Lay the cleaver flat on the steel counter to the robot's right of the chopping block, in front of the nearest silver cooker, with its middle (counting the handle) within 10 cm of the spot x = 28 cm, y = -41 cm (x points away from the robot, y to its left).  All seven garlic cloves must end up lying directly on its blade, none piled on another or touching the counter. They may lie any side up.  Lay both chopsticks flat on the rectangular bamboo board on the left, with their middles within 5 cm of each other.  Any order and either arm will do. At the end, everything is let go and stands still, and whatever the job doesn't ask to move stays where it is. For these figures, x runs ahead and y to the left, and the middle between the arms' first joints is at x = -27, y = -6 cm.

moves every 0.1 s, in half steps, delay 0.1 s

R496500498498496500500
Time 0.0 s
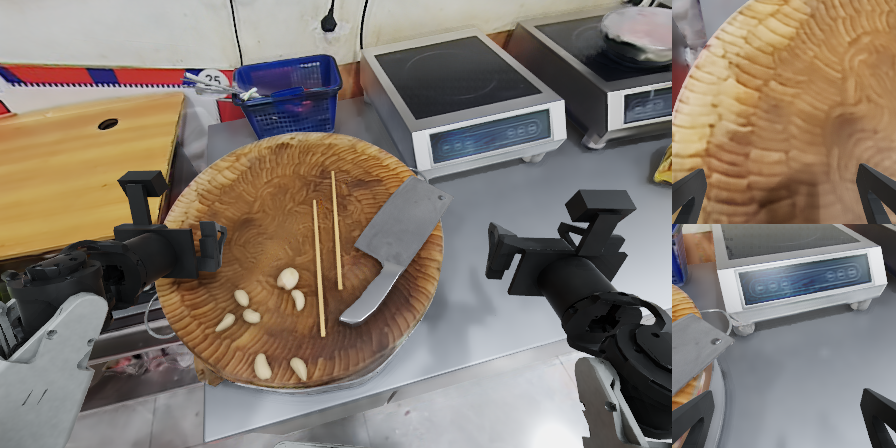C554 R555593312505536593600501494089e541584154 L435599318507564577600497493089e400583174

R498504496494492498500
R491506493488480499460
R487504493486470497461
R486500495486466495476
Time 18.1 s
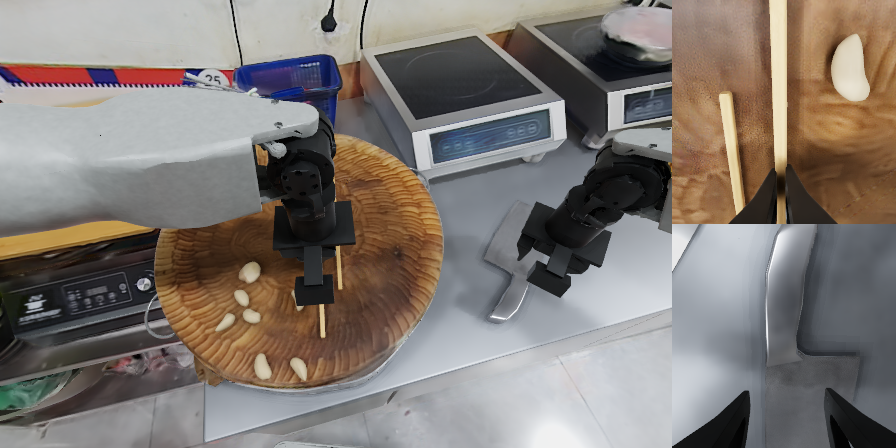C554 R572623312500600500420500560045e634526233 L482605308497600503400497494005e379537282

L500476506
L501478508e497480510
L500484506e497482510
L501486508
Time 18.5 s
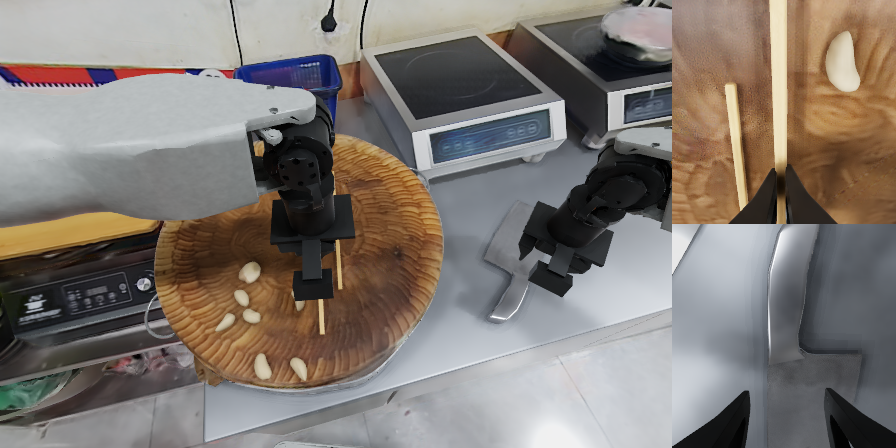C554 R572623312500600500420500560045e634526233 L482602309497600503400497493005e379536283

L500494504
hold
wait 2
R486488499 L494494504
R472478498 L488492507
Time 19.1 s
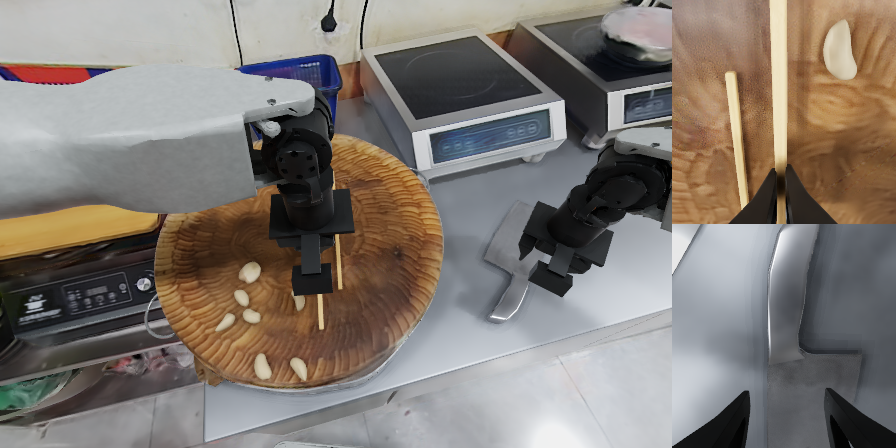C554 R572622311501600499420501560045e634526234 L482601309497600503400497493005e378534283

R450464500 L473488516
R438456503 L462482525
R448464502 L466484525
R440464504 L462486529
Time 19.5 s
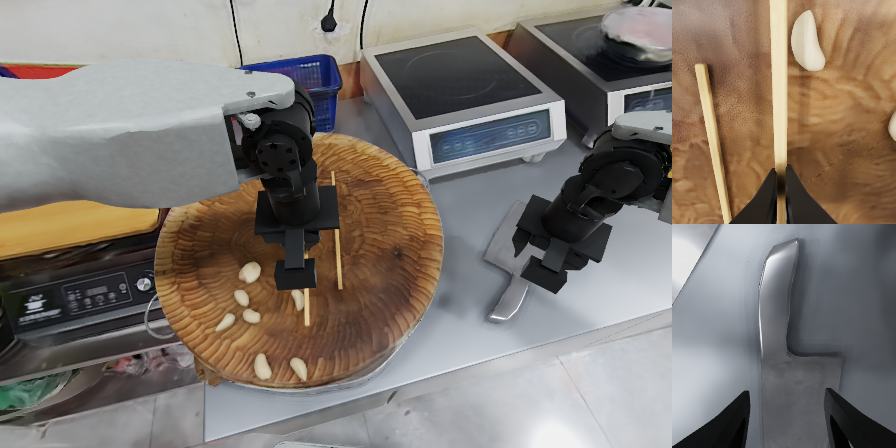C554 R565615311501600500420501560045e633525235 L475600312496600503400497493005e374532281

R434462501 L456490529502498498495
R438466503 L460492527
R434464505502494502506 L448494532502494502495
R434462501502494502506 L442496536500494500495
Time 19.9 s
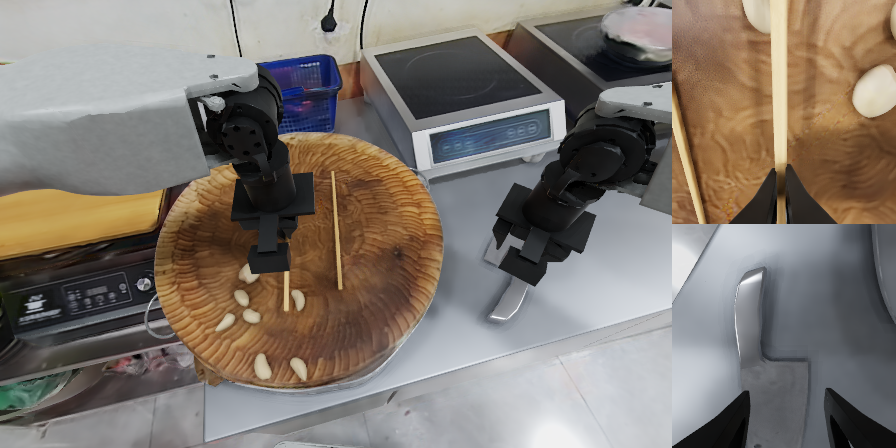C554 R557609310501600499420501560046e632525238 L469599315498600503400498492005e369529279

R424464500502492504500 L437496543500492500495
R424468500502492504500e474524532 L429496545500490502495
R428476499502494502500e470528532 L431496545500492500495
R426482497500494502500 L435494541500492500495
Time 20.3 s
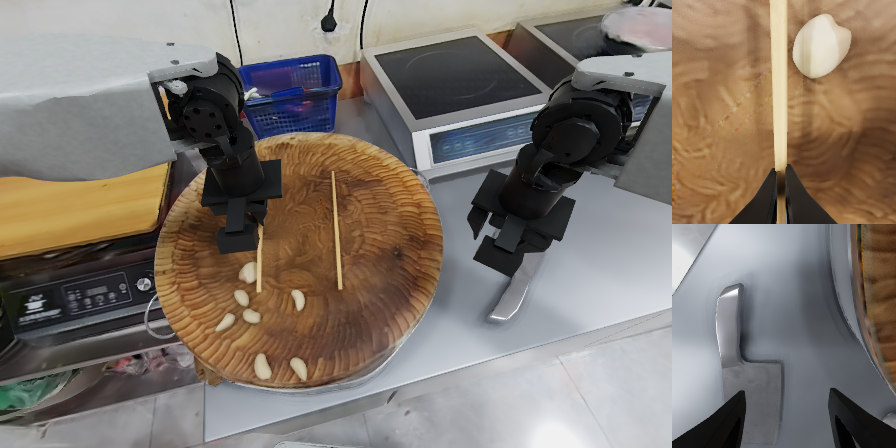C554 R546601311501600501418500558050e629527243 L458599322498600502401498488005e363526275

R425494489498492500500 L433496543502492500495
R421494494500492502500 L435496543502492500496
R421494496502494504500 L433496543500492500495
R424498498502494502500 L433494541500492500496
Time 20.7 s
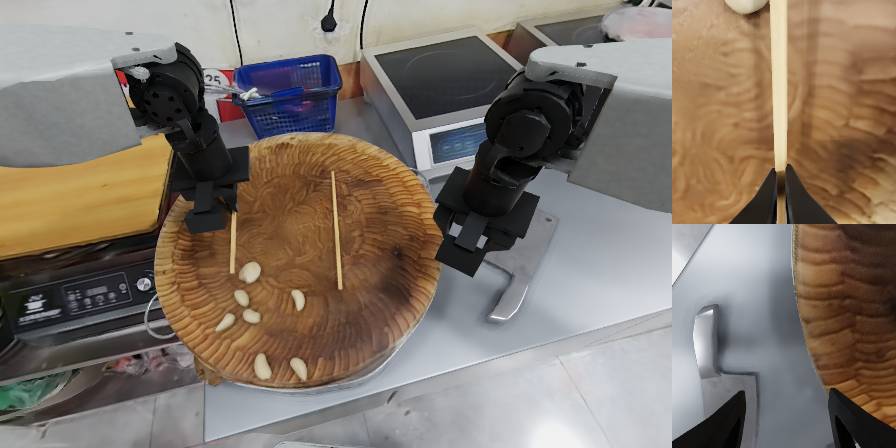C554 R534599309500600500417500555050e623531249 L446599329498600502401498483005e357523271

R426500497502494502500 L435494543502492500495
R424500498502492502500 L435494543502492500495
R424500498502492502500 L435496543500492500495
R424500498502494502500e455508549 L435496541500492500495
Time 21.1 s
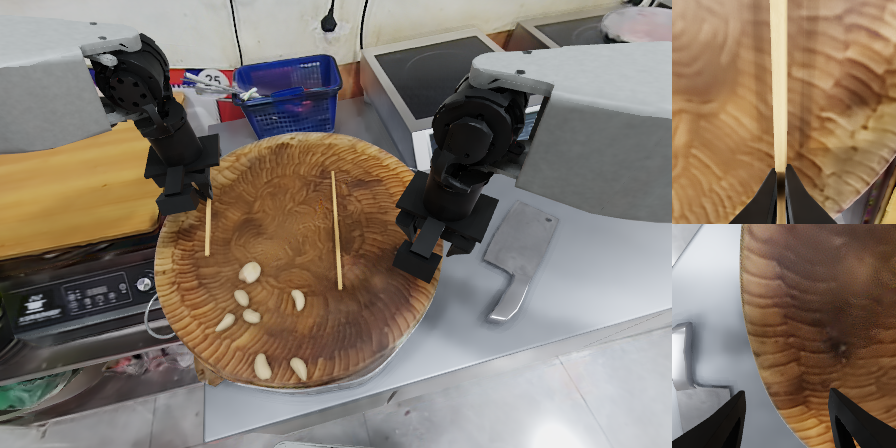C554 R522599308499600501415499552050e617535256 L433599337498600501402499478005e354520268

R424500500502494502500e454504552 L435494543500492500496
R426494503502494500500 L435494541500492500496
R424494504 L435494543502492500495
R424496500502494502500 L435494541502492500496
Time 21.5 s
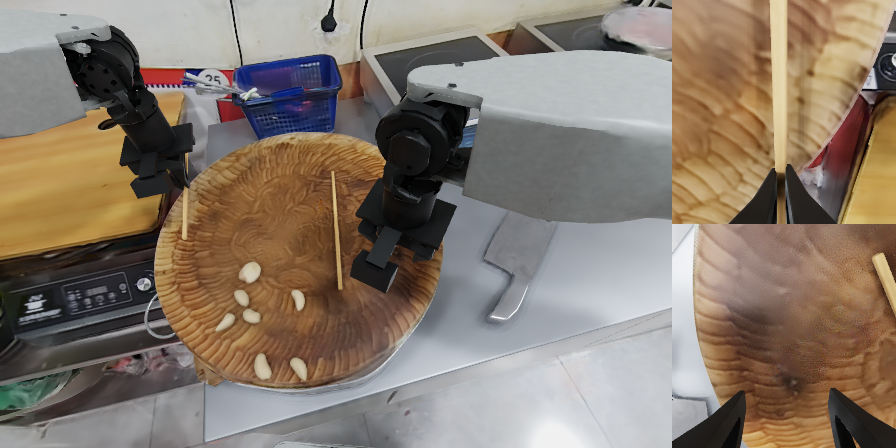C554 R510599307500600501413500550050e609536264 L421599344498600501404499473005e351518266

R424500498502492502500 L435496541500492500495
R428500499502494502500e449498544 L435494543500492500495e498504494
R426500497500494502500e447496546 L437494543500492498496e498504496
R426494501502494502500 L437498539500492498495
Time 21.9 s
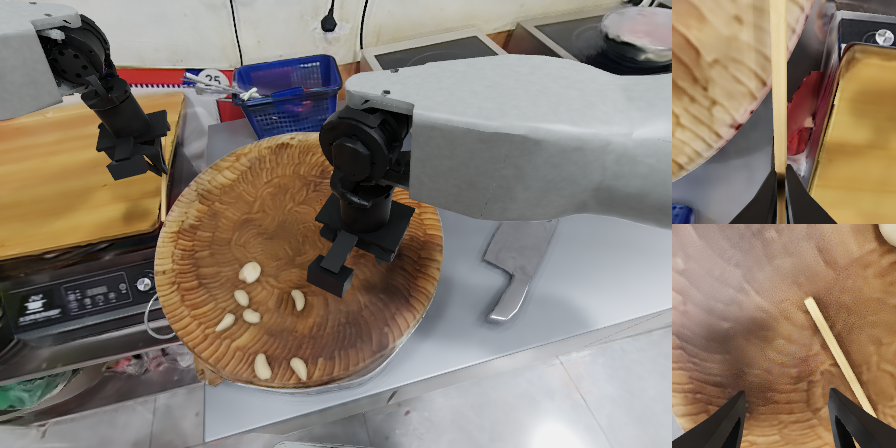C554 R496600305500600501411500546050e599538271 L407596355500600502405501468005e350517265

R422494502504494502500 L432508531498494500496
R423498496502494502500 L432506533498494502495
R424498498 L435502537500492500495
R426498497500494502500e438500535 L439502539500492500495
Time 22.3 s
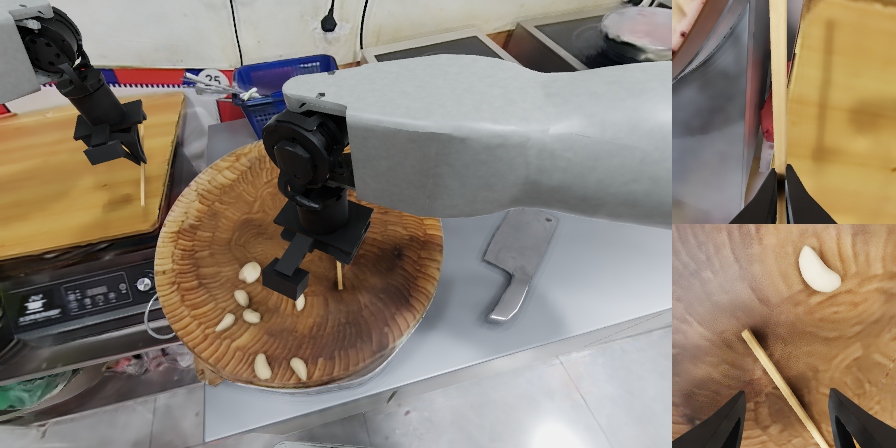C554 R485599306499600502410498544050e590539277 L395598360500600500407500464005e350517265

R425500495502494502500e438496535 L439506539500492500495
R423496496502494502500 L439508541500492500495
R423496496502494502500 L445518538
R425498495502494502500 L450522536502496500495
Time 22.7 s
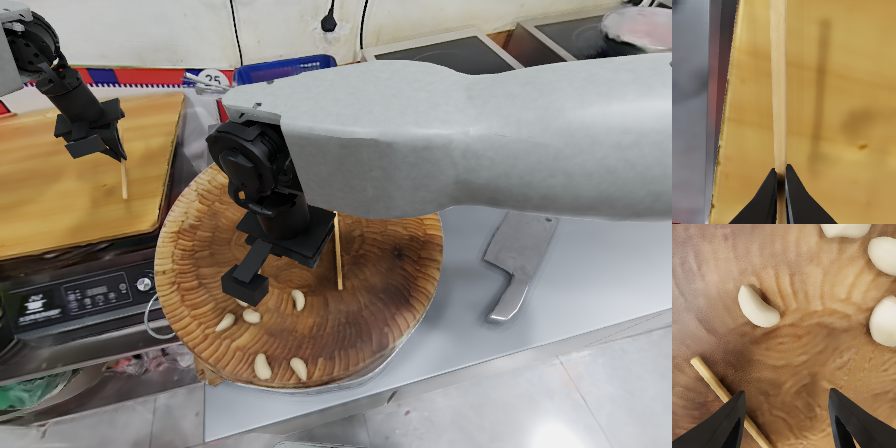C554 R472600305499600503409498541050e579539282 L380602367500600499409500458005e352518266

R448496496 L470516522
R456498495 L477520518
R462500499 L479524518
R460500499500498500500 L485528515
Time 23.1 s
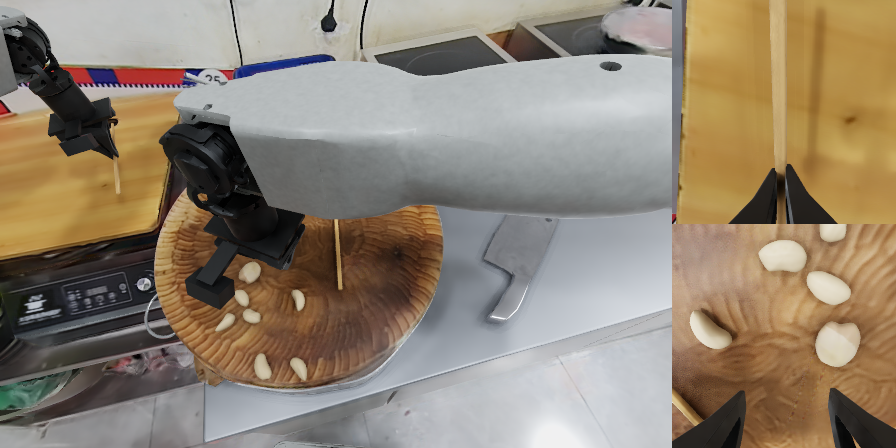C554 R464599305498600503409497540050e572540285 L374605372500600501410501457005e354519269

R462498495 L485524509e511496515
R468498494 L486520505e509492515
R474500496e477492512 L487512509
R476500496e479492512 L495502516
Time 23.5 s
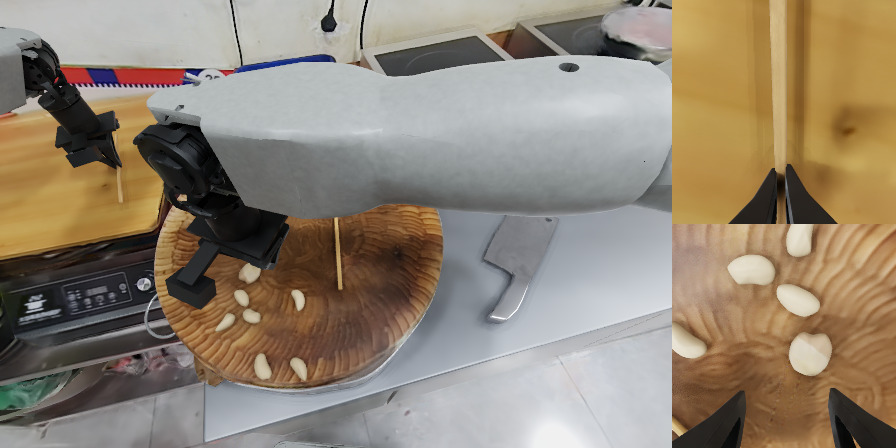C554 R460600304498600503408498539050e568541286 L371611372500600499410500456005e356520271

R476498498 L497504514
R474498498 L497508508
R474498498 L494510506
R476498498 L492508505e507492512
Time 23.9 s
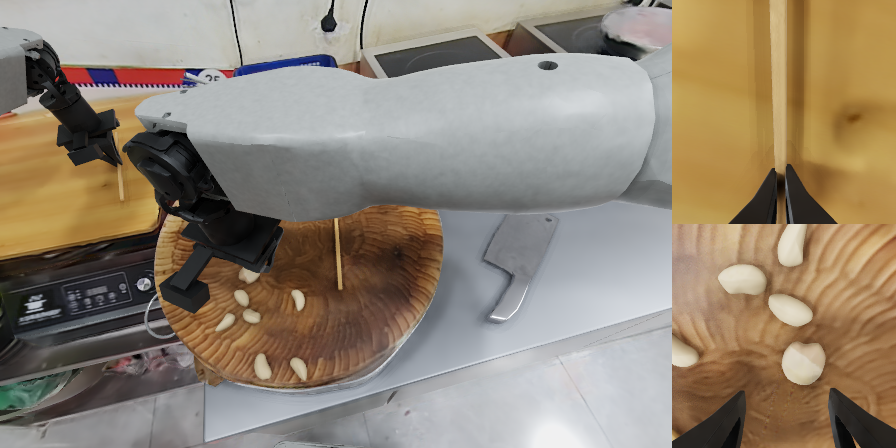C554 R458600304499600503408498539050e566540287 L370611374500600500410501456005e357520272

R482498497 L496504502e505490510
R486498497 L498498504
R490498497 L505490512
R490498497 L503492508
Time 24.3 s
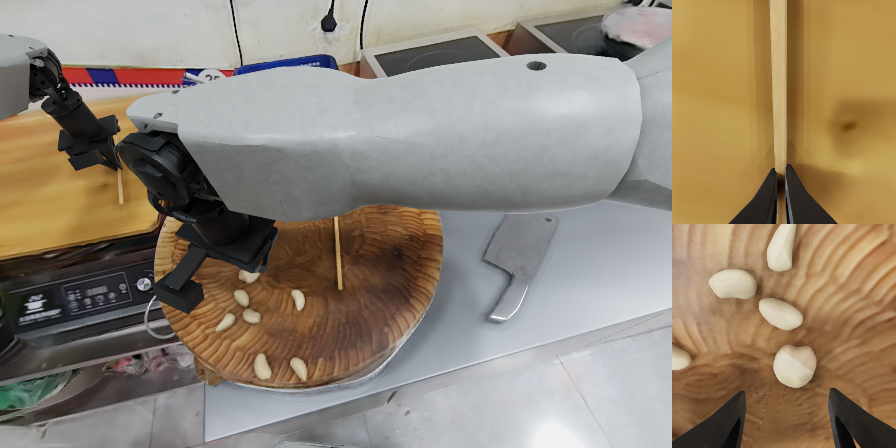C554 R456600304499600503408498539050e564540287 L369613373500600500410500457005e358520273

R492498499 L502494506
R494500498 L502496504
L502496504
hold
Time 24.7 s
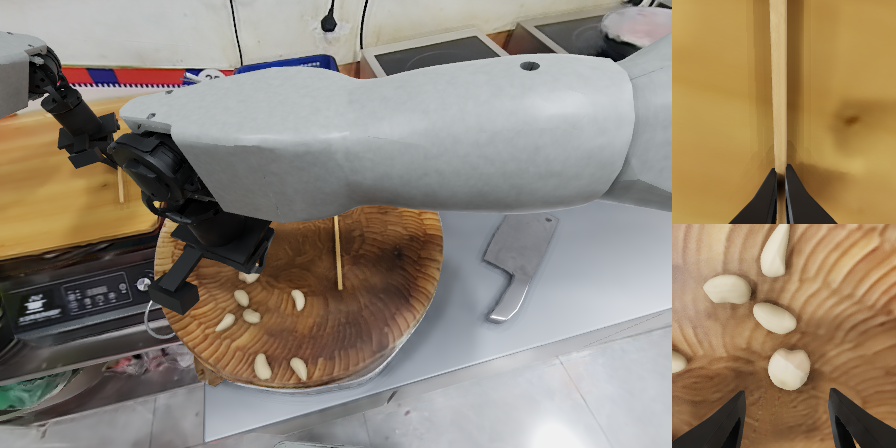C554 R455600304499600503408498539050e563540287 L369613374500600500410500457005e358520273

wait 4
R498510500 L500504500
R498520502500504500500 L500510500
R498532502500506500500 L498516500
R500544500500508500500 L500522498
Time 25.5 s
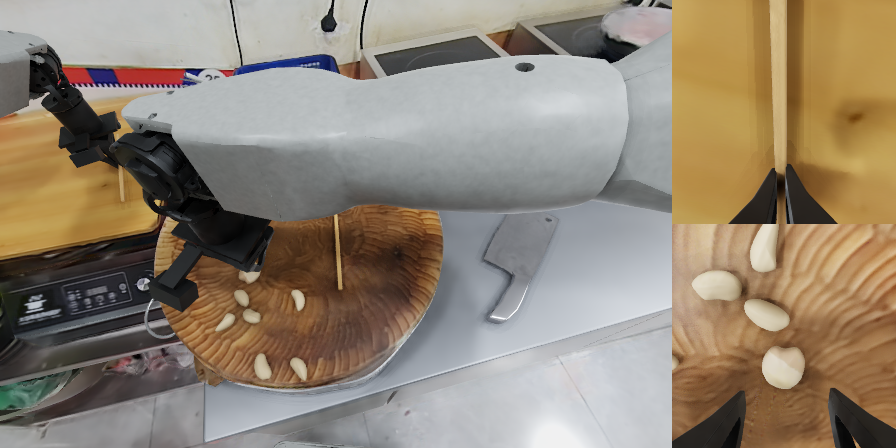C554 R455601305498600503409497541050e563541287 L369613375500600500410501457005e358520273

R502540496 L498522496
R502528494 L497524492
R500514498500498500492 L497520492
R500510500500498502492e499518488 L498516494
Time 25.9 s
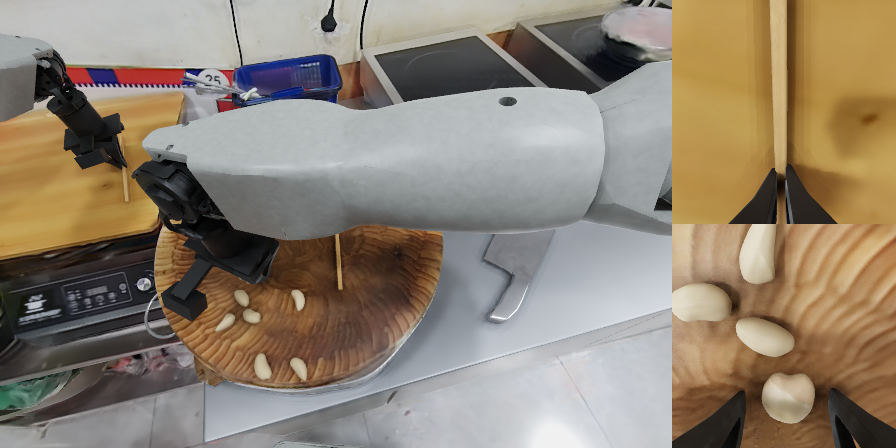C554 R455608304499600503410497543047e562544285 L370615375501600501410501457005e360521274

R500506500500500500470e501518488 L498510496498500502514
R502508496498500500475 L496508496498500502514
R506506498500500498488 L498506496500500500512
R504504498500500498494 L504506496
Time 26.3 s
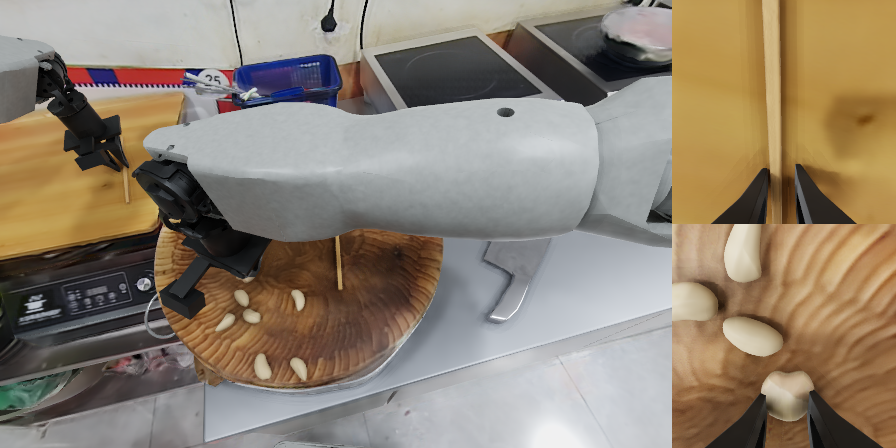C554 R454608305497600504410496543024e562546284 L369616376500600501410501456018e360521274

R504488498500500500494 L500500496
R504474498500500500493 L496492496
R504460500500500500504 L498472496
R504452504 L502454498
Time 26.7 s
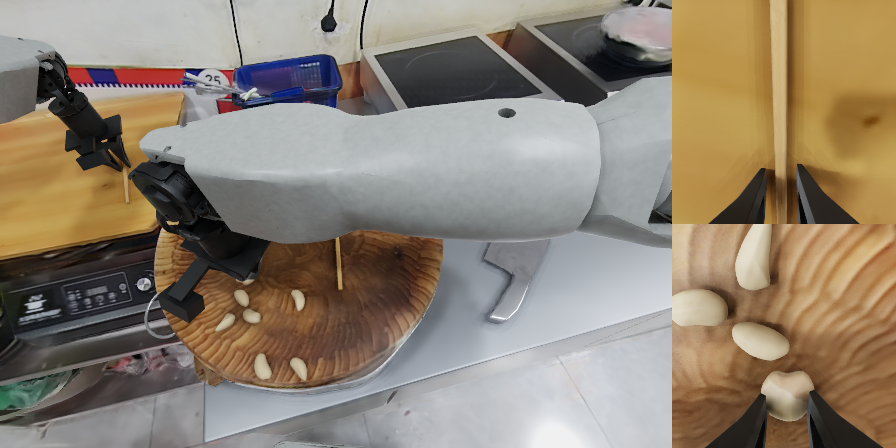C554 R454606303498600503409497542024e562545285 L371615375501600500410501457018e359520274

R505464510502500500490 L494446500
R505486508 L492444507
R506498502500502500504 L494454504
R508502499 L496466500
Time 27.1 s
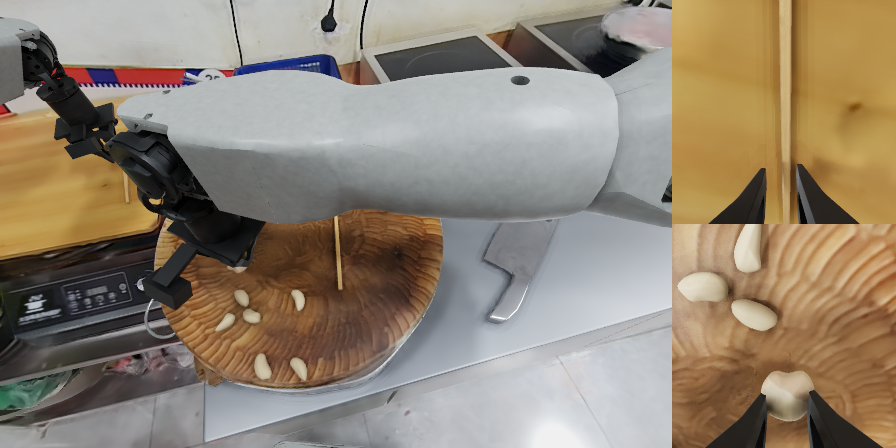C554 R453600305497600505410495542024e562543286 L370606375500600500410500457018e357517273

R506502500e505488508 L500474498
R506502500e505486508 L500478500
R506500502 L500478502
R502494506 L496478502
